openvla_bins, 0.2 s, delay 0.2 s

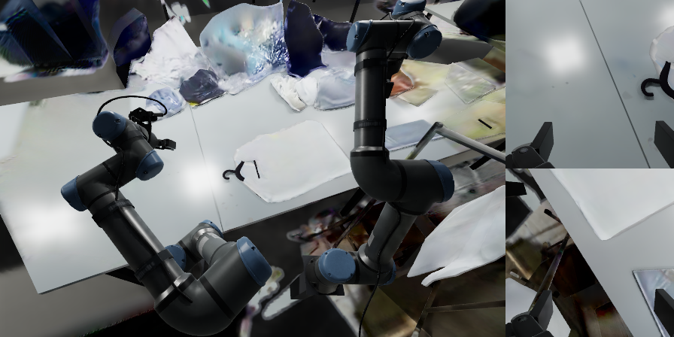R 493 -284 868, 15 58 80, 16 -81 56, 88. L -357 -79 858, 2 9 100, 100 -1 -2, 88. Camera 1087, -1 -57 -82

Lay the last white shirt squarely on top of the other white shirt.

163 143 93 136 116 109 254 128 128 128 128 128 128 255
